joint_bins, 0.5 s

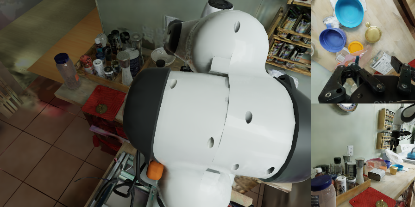R joints 17 -25 -6 -152 3 131 -39, 398 92 234, 5 10 -99, -75 67 2, 76. Camera -193 -16 878, 53 25 -81, 43 -90 0

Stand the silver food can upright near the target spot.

153 158 116 132 148 160 53 191
